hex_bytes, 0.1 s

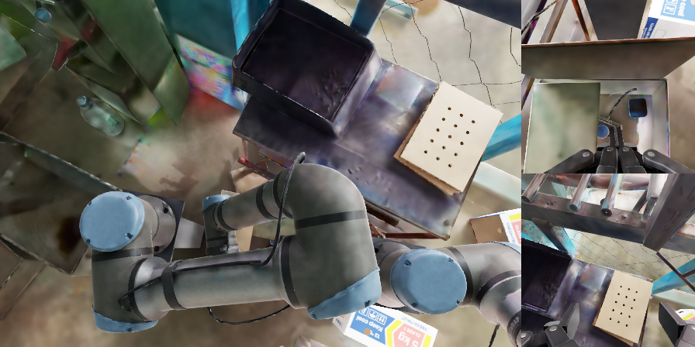R 447 485 286, 9 88 47, 98 0 -19, 88. L 84 1133 -26, 30 95 4, -15 9 -99, 0. Camera 1527, 0 98 20, 100 0 0

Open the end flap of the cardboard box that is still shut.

80080080080080080000071A82A8B77C768A810FFC
